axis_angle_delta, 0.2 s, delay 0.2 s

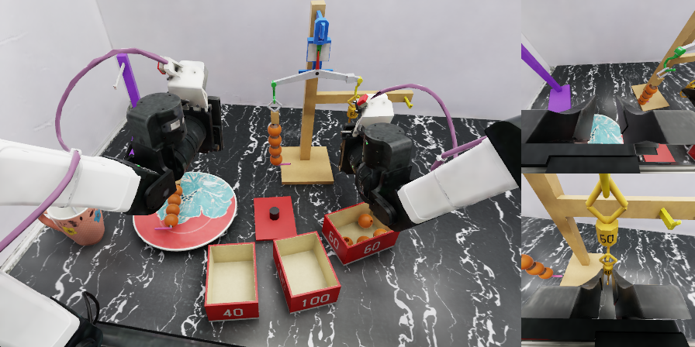R 482 -74 104, 97 20 -12, 21 -98 0, 17. L 413 208 187, 100 -3 -6, -3 -100 0, 41. Camera -106 12 552, 72 13 -68, 16 -99 -2

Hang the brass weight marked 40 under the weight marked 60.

right position: -0.2 0.0 -0.1; rotation: 0.40 0.91 0.08 0.1; gripper: 0.0
left gripper: 4.2
